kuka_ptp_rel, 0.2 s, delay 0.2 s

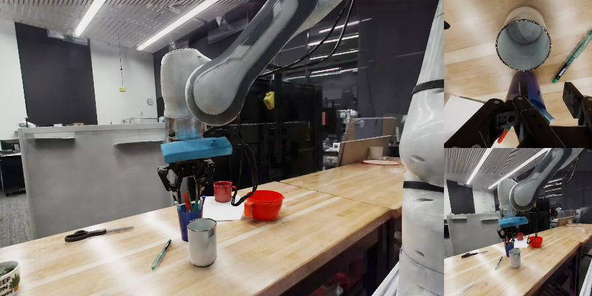R joints 5 -10 29 -140 -13 139 63, 432 241 165, 20 -14 -97, 35 93 -6, 45. Camera -39 506 337, 78 -62 -9, -63 -78 -3

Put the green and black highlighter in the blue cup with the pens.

PTP_REL {A1 1.75, A2 5.96, A3 1.50, A4 3.82, A5 -8.75, A6 -3.02, A7 13.60}
GRIP(38.2)
